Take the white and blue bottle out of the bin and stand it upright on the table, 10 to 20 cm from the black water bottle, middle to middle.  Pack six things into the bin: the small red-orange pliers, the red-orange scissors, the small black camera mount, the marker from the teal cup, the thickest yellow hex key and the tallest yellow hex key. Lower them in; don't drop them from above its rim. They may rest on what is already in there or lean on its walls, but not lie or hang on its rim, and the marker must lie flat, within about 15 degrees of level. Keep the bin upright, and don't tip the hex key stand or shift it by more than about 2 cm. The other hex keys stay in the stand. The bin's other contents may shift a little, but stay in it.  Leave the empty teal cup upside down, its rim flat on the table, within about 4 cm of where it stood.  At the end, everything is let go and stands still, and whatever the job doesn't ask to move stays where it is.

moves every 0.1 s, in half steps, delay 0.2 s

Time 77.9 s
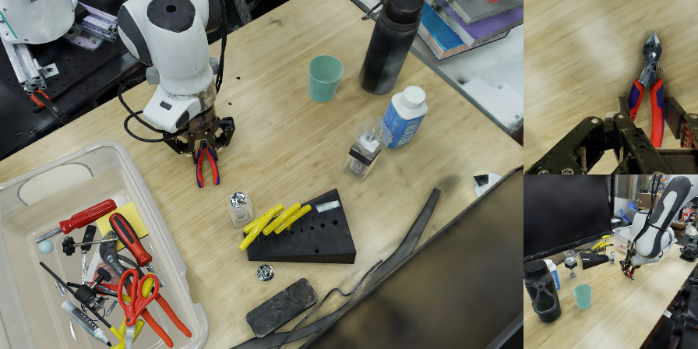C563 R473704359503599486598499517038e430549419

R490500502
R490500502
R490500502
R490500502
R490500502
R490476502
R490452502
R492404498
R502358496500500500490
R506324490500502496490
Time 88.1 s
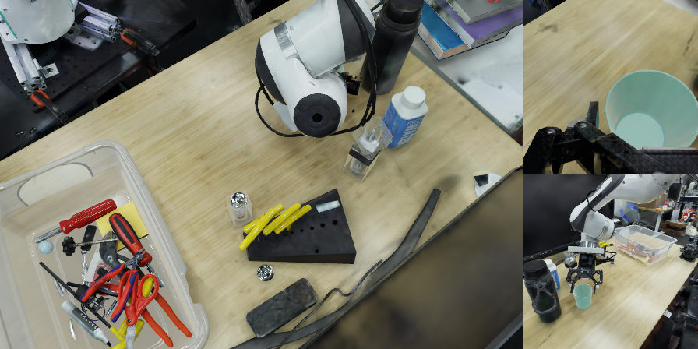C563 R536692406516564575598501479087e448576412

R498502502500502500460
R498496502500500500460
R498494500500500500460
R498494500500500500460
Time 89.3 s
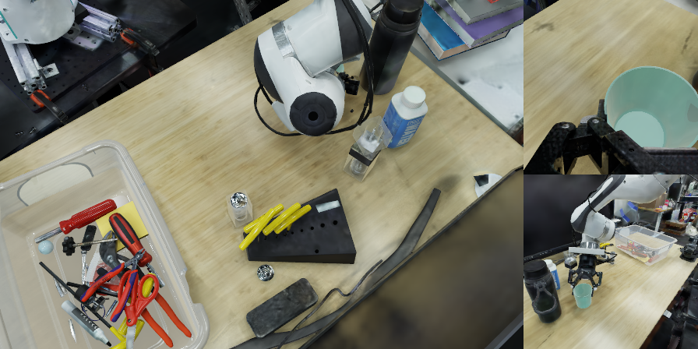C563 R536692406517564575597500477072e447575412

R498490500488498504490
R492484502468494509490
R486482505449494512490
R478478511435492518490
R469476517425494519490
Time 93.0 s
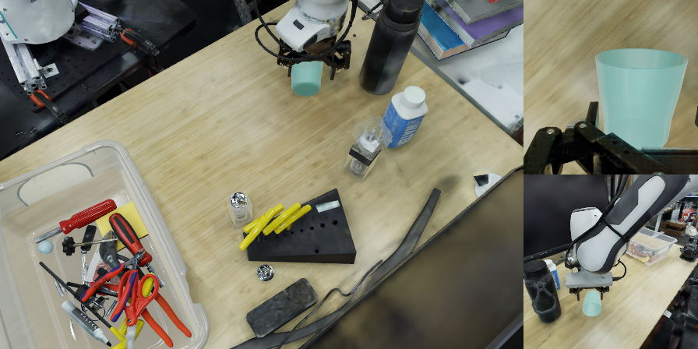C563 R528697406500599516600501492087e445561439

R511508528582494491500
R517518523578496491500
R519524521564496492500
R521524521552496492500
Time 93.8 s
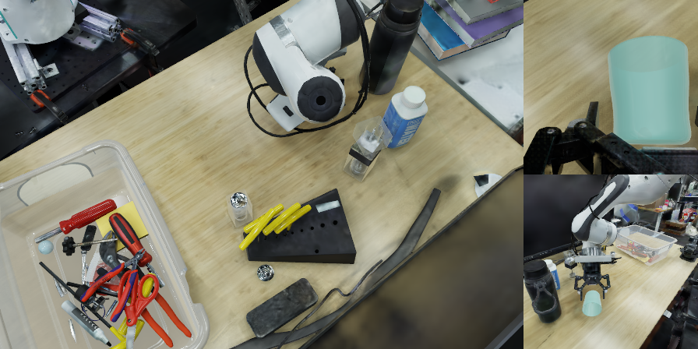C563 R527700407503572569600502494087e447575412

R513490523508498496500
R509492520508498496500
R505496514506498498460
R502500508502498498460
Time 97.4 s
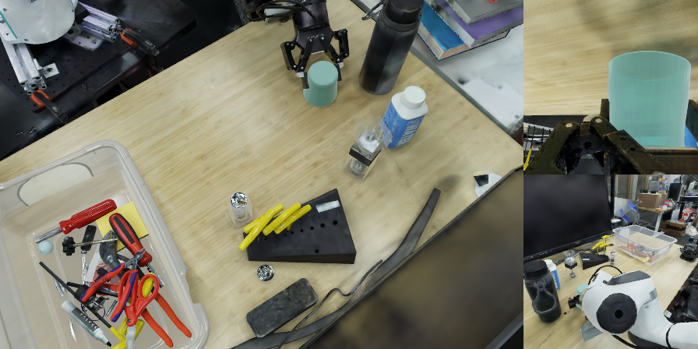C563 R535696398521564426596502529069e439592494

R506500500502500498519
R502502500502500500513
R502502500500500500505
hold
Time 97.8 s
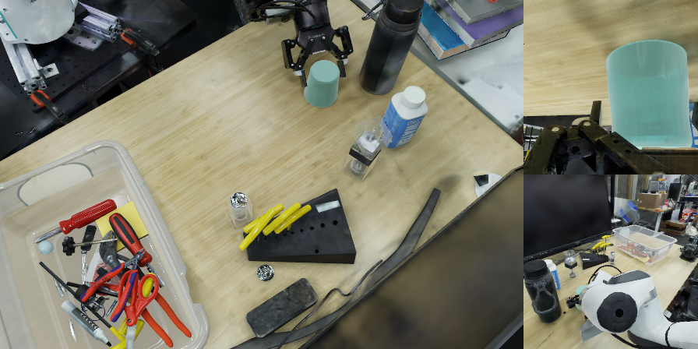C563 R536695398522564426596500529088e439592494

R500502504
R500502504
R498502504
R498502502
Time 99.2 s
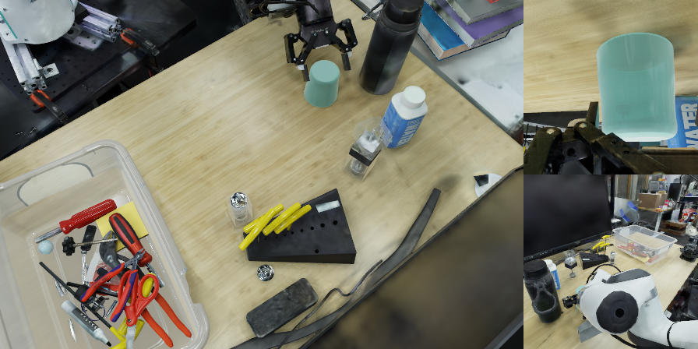C563 R539690401525563427595498530087e437587494

R439380530537502517500
R434366543543500520500
R438382550539498520500
R440406554535498517500
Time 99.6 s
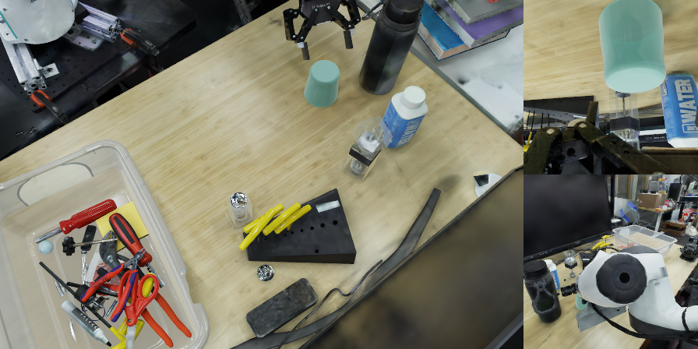C563 R536673403522571433596498529087e432571491

R448450544526498513500
R459482530516496511500
R467500517508496508500
R474506507504498508500
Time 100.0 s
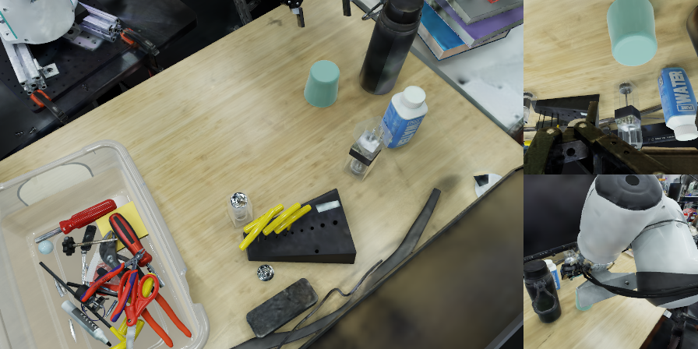C563 R532661409519581444596497528087e425554483

R478504505502498506500
R482502507502498506500
R486498507
R490496506
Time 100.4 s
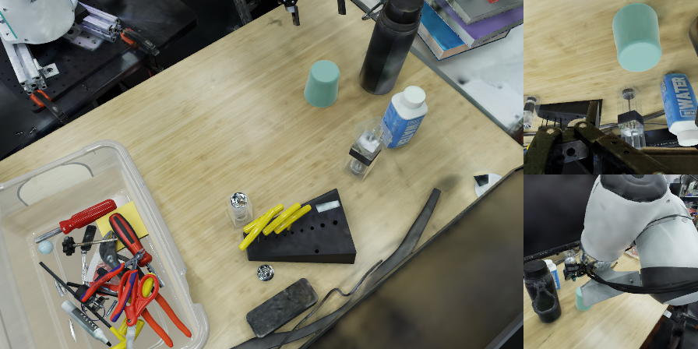C563 R530662409518581444596499529087e423552482

R494494502
R498496500
hold
hold
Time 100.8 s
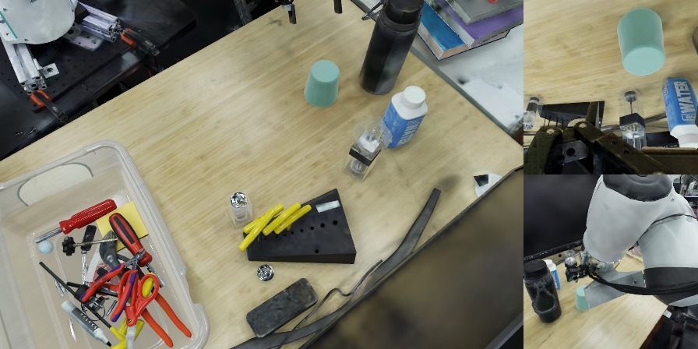C563 R529662410517582445596501530087e422552482

hold
hold
hold
hold
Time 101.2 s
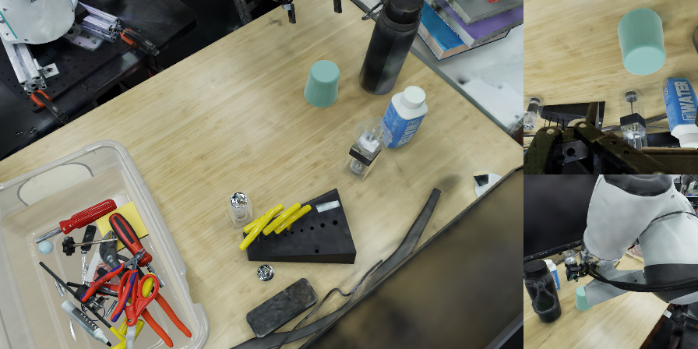C563 R528662410517582445596500529087e422551482

hold
hold
hold
hold
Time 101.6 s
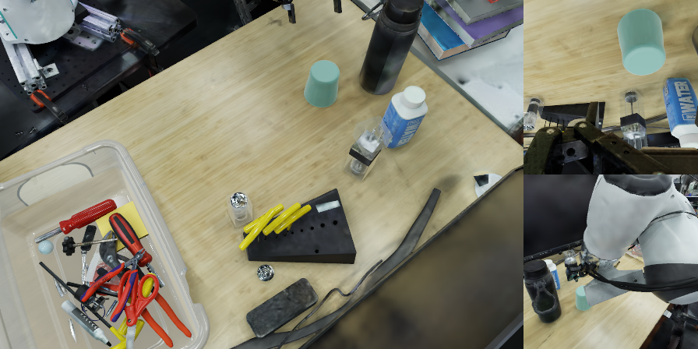C563 R528662410517582446596500529087e422551482

hold
hold
hold
hold
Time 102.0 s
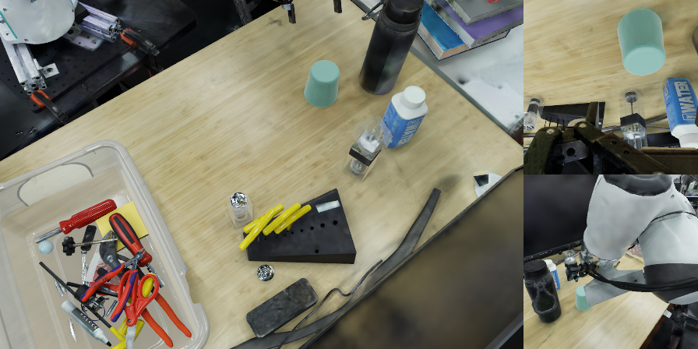C563 R528662410517582446596500529087e422551482

hold
hold
hold
hold
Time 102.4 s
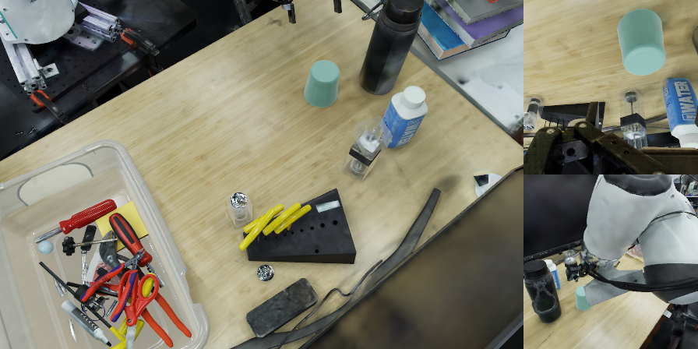C563 R528662410517582446596500529087e422551482

done
